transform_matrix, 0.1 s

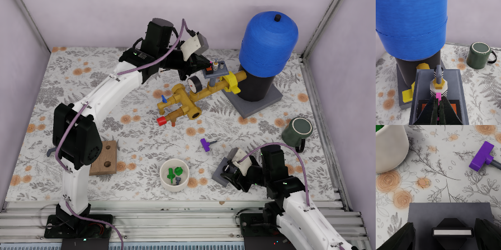R 171 -170 66, 42 66 -63, 84 -54 0, 49. L 422 -88 304, 20 -91 -37, -98 -22 -1, 3. Camera -161 4 956, 49 -4 -87, -1 -100 4
right matrix: 0.340 0.842 0.419 0.171 0.528 -0.540 0.656 -0.170 0.778 -0.001 -0.628 0.066; gripper: 0.049
left matrix: 0.067 -0.976 0.205 0.422 -0.359 -0.215 -0.908 -0.088 0.931 -0.013 -0.365 0.304; gripper: 0.003

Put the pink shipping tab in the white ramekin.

right matrix: 0.340 0.835 0.433 0.173 0.527 -0.551 0.647 -0.171 0.779 0.009 -0.627 0.067
left gripper: 0.000
